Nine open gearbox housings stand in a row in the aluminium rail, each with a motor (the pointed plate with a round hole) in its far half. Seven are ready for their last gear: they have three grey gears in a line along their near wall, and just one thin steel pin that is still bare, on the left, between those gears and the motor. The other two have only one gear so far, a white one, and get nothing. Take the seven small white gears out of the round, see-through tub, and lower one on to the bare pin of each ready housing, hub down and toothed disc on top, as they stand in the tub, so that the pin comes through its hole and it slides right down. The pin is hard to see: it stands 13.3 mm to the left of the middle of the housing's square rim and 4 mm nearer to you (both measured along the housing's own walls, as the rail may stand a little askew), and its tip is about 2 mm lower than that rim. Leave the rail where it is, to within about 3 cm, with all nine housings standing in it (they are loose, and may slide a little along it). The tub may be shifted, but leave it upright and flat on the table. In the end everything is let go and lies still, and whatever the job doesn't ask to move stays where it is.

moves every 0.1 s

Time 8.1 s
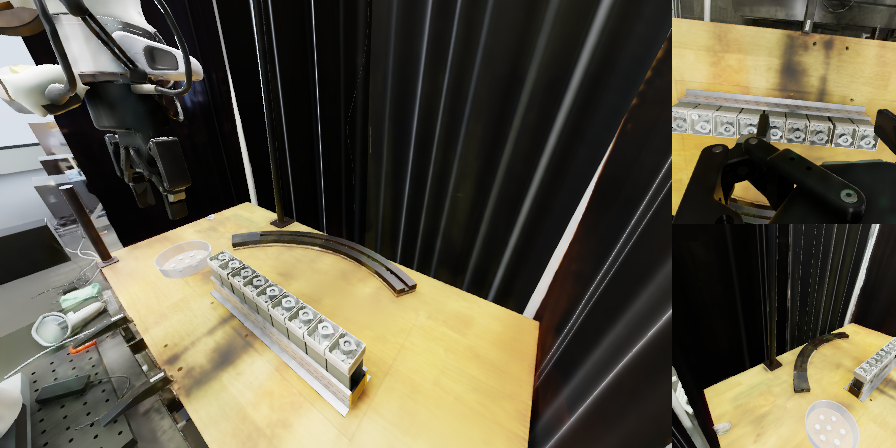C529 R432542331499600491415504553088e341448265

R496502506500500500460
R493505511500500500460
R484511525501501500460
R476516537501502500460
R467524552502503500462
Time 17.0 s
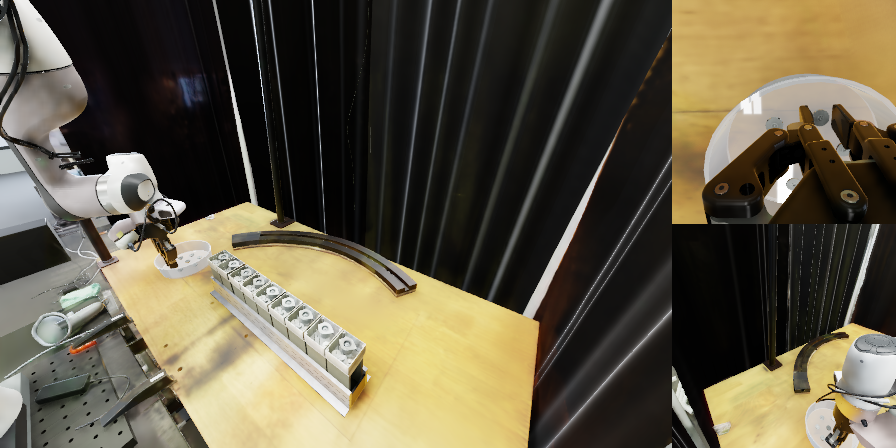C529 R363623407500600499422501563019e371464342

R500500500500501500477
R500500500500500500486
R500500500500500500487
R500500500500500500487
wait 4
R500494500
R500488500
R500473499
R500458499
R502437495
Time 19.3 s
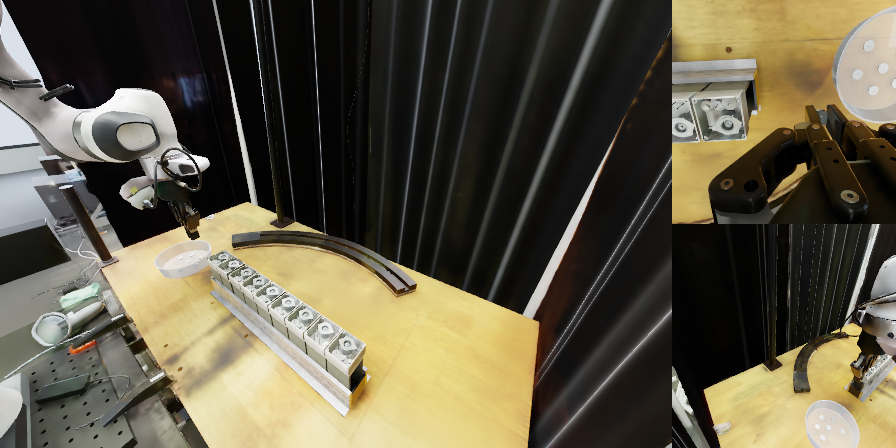C529 R400589393502600500424501565014e369446309

R552499463499497502490
R539504470499497502490
R529508476500497502490
R516512483500498502490
R508515489501498502490
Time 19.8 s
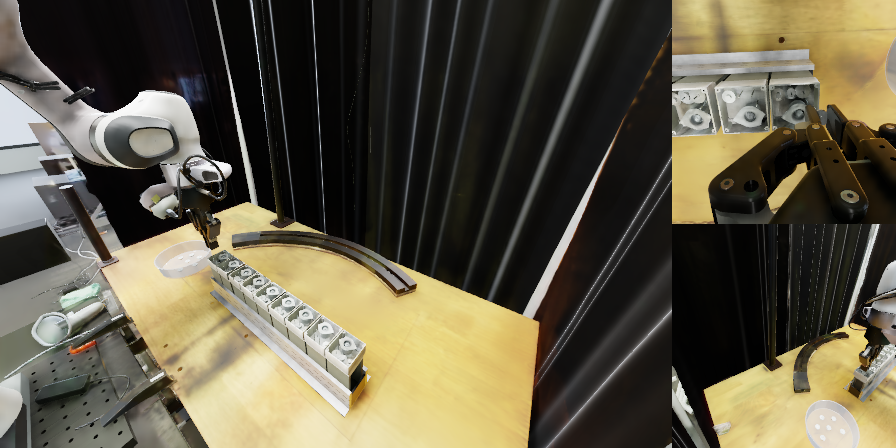C529 R415591384502600499424502565014e372446308

R503515493501498502490
R501513495501497502490
R500509496500497502490
R500507496
R501504497
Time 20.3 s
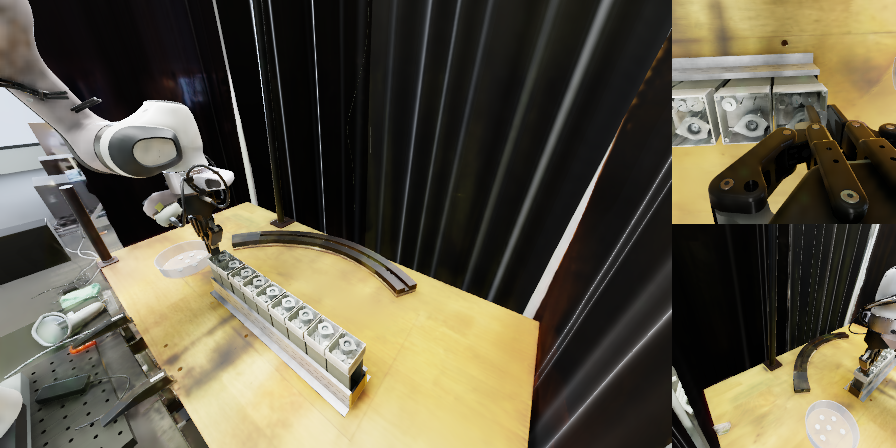C529 R415594383501600499424501565014e374447310

R501502498
R501502498
R501501498
R501501498
R501501498
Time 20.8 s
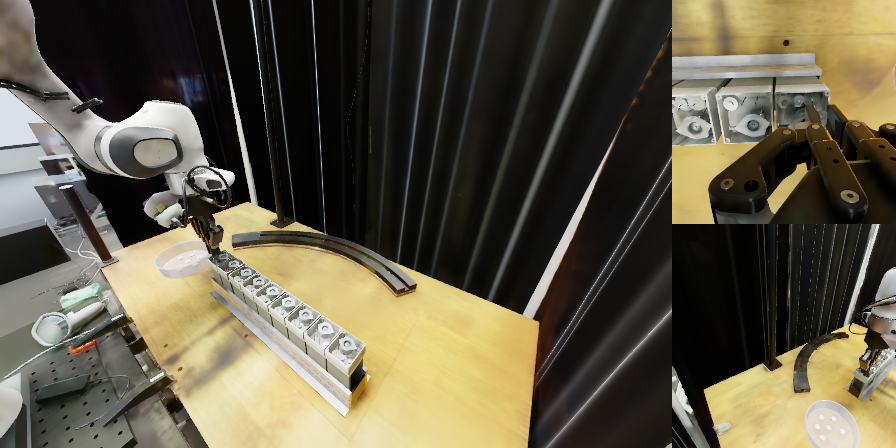C529 R415595383501600499423501564014e374447310

hold
R498501500
R497501500
R497500500
hold
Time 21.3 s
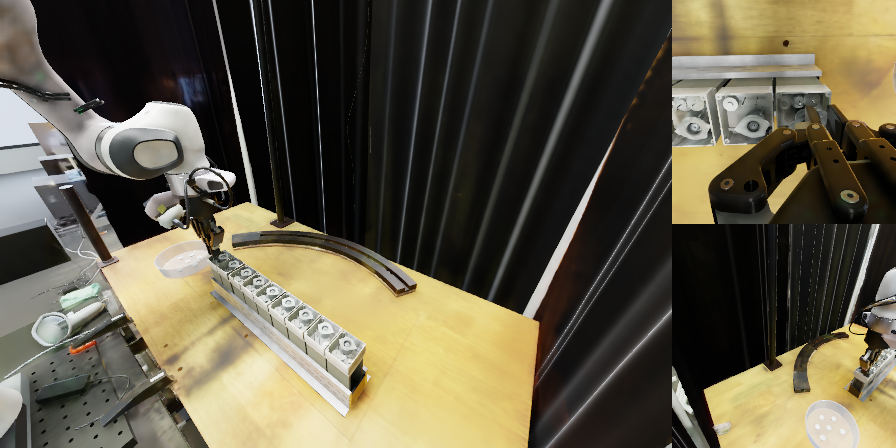C529 R415595383500600499422500563014e375447311

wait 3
R501500500
R501501501
R501501501
R501502501
R501503501
R501504500
R501504500
R501504500
R501504501
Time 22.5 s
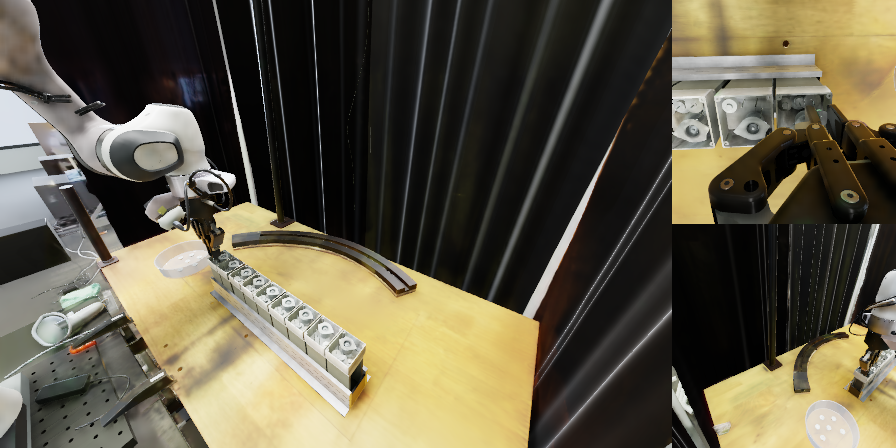C529 R415596383500600500422500563014e375447311

R501504501
R501504501
R501504501
R501503500
R501502500
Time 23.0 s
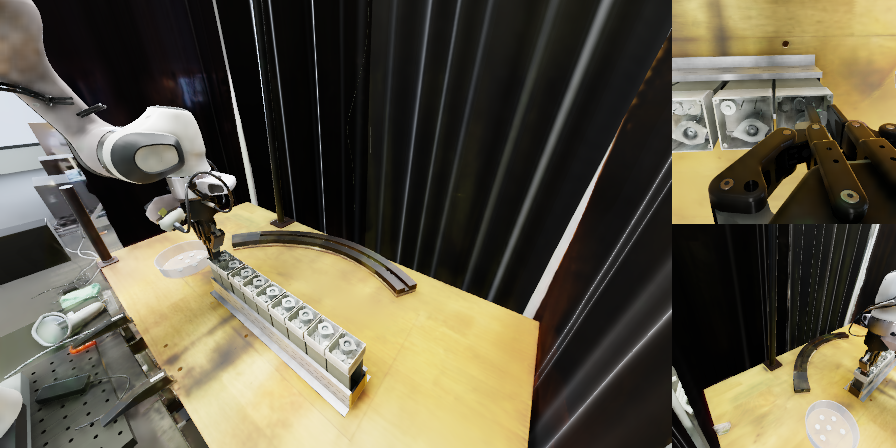C529 R415597383499600500422500563014e375448312

hold
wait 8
R501500501500500499514
R501500501500500499514
R501500501500501499514
R501500500500501500505
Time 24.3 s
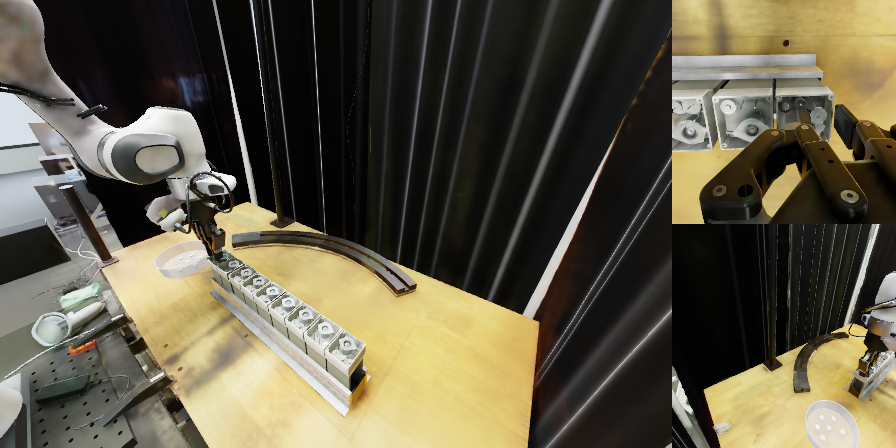C529 R415597383500600500422500563028e376448312

hold
hold
hold
hold
hold
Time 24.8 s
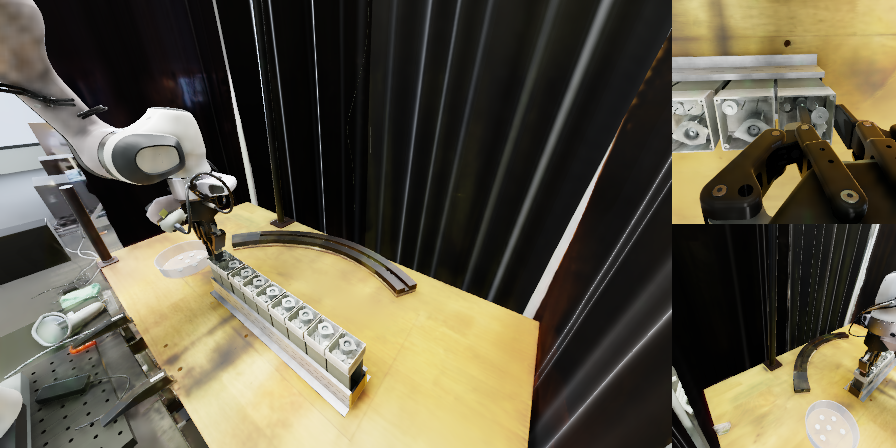C529 R416597383500600500423500563027e376448312

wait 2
R499495501
R499491500
R493481502
R487471503
R465469510
R446470516
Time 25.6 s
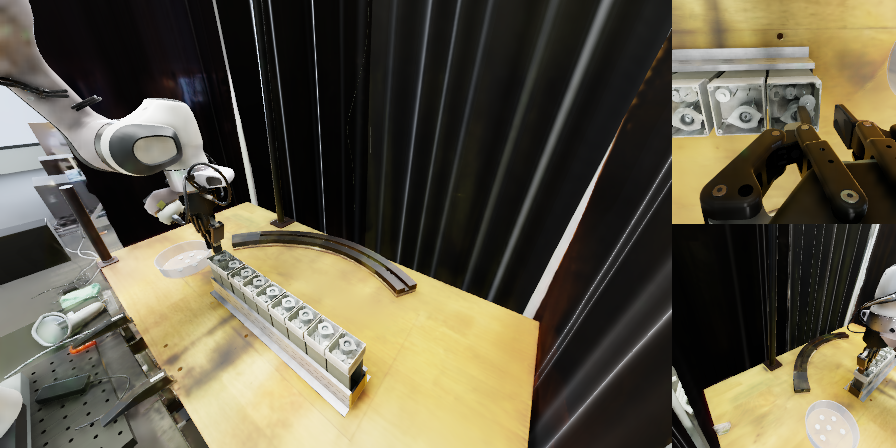C529 R413592386501600501422500563027e373447310

R430478521
R423486522
R424496520
R427504518
R435519516
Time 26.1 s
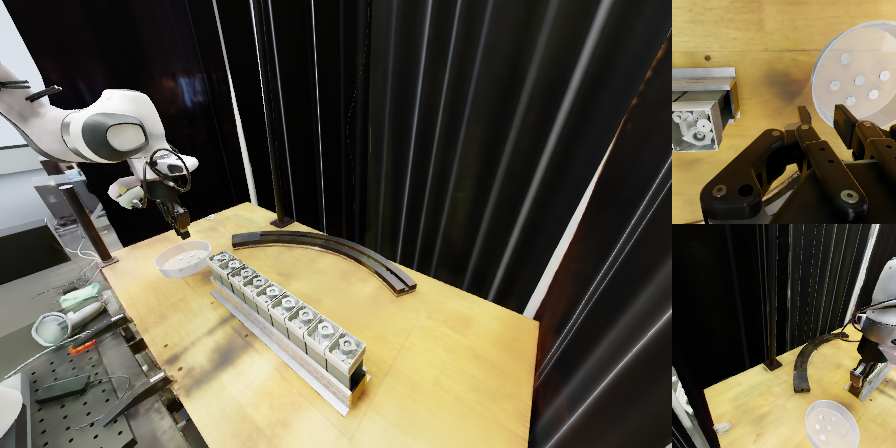C529 R386589397501600502422500563027e367446311

R442534516
R458547515
R471555513
R484553510
R492547507
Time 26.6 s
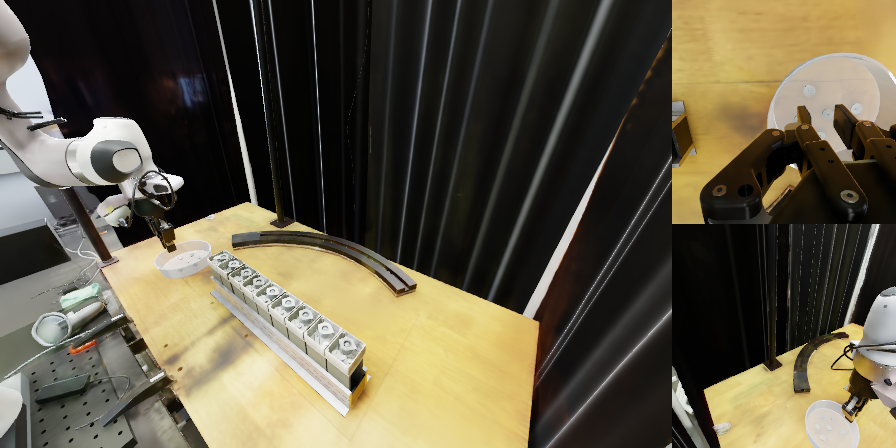C529 R372604401500600500423500563027e370451323

R498536506
R500526505
R500516504
R499509503
R499504502
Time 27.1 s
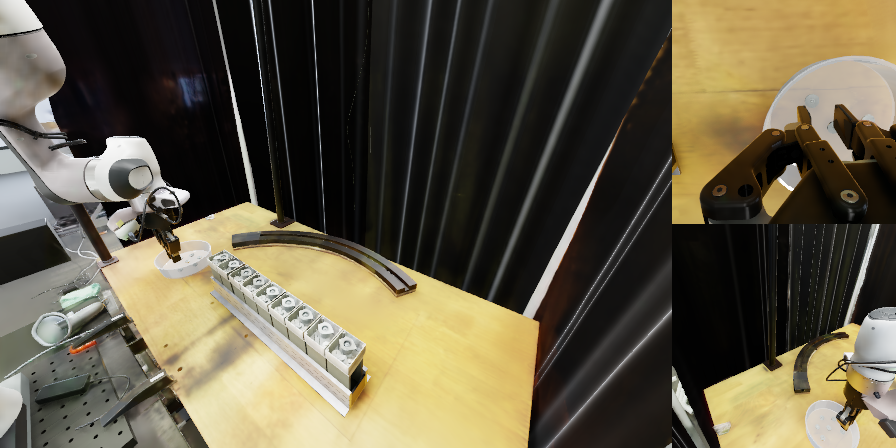C529 R372613402499600500423500564027e373456331

R499502501
hold
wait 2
R500507500
R500514500
R500521500
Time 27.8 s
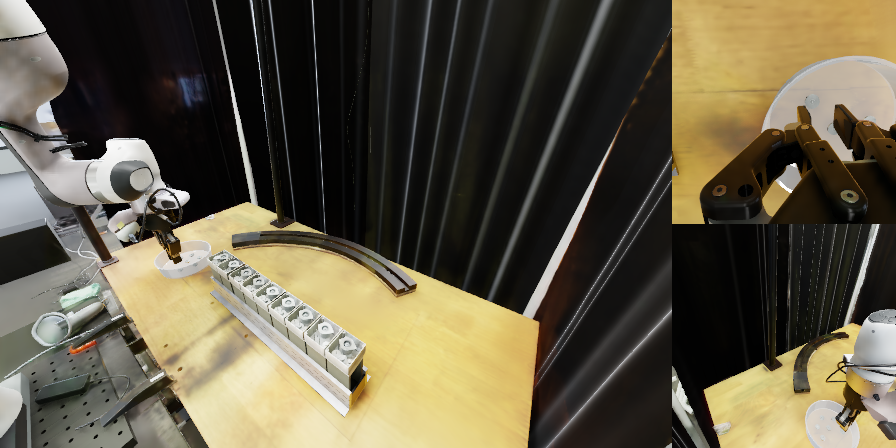C529 R372614402500600500423500563027e373457333

R499526500
R499524500
R499520501
R500514502
R500508502
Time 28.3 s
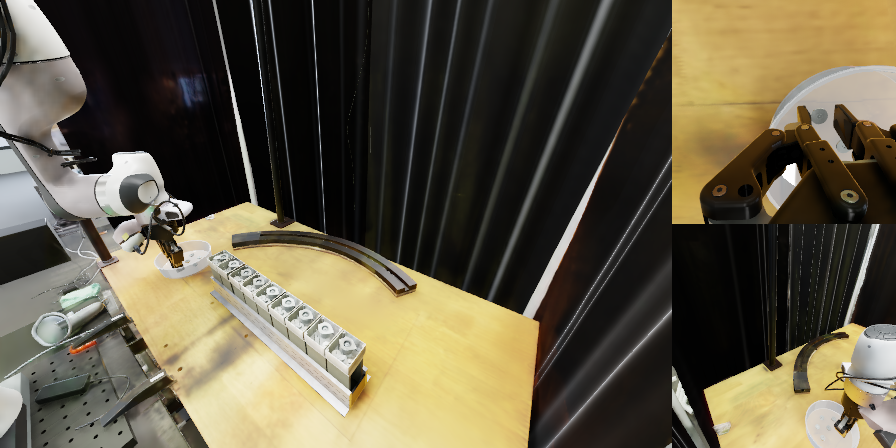C529 R371621401500600500423500563027e374461338

R500504502
R500502501
R500502501
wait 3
R500502500
hold
hold
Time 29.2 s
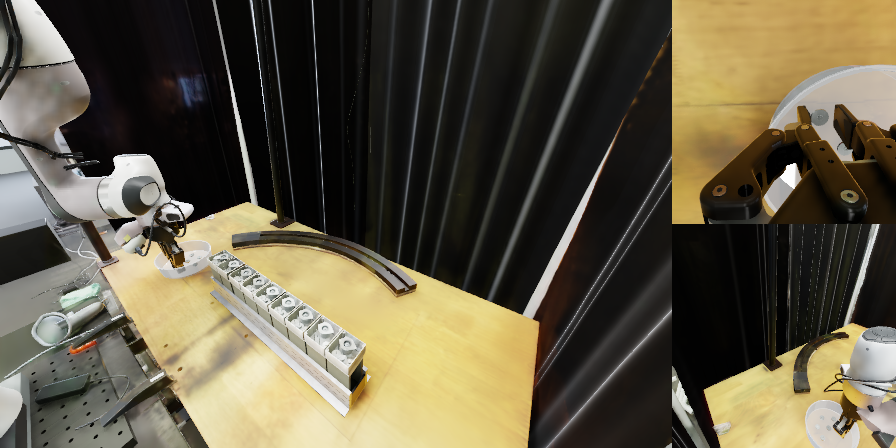C529 R371623402500600500423500563027e374462340

R500502500
hold
hold
hold
R500501500
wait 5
R500500500500500500473
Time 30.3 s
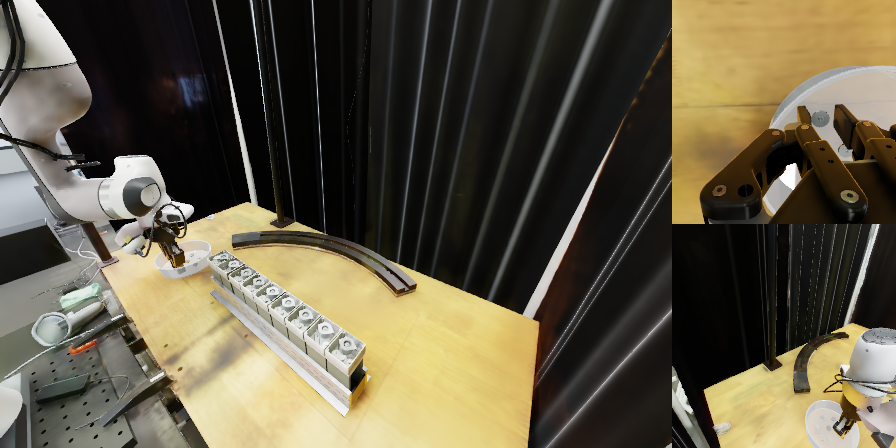C529 R371624402500600500423500563025e374463340

R500500500500500500473
R500500500500500500477
R500500500500500500486
R500500500500500500486
R500500500500500500486
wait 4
R500494500
R500488500
R500471500
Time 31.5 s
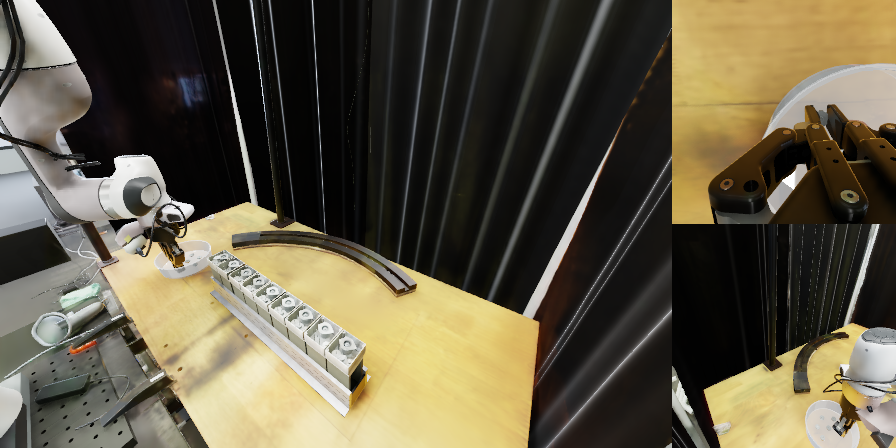C529 R372623402500600500423500563014e374462339

R500456499
R503433494
R507416488
R522412476
R535415464
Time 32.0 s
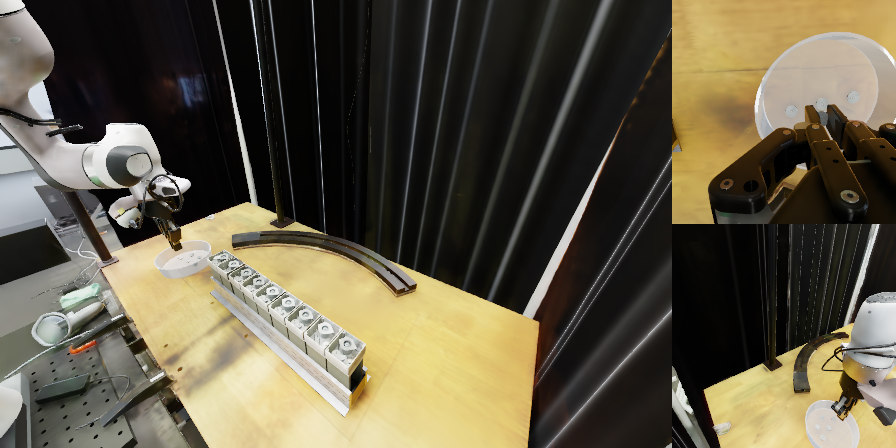C529 R373606406500600502424499565014e372454328

R551434451
R560453444498498500490
R566473440498498501490
R567486440498498501490
R567493443498498502490
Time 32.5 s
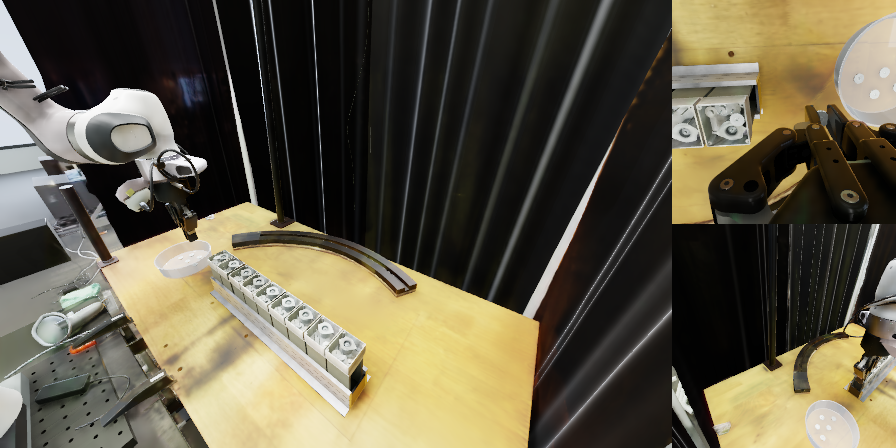C529 R400589391502600501424501565014e368445308

R565495445498498502490
R564495448499498502490
R564495450499497502490
R557496455500497502490
R551498460500497502490
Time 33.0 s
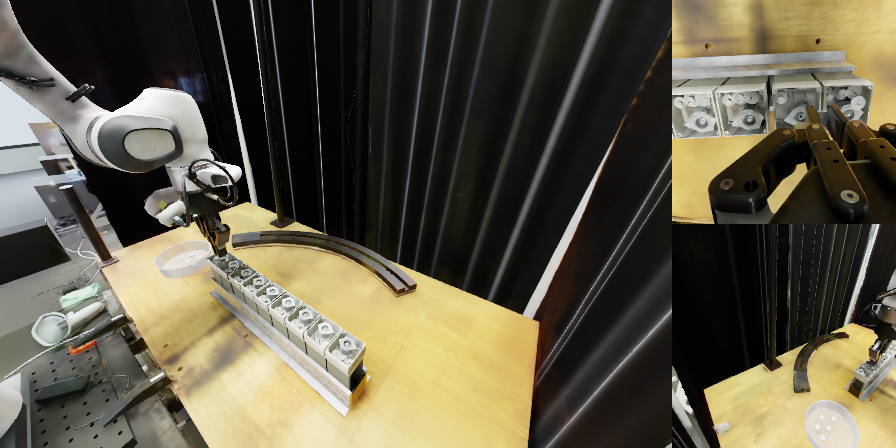C529 R424589375502600500424502565014e372445304

R539504470500497502490
R530510478500497502490
R518515488500497502490
R511519494501497502490
R505517499501497502490
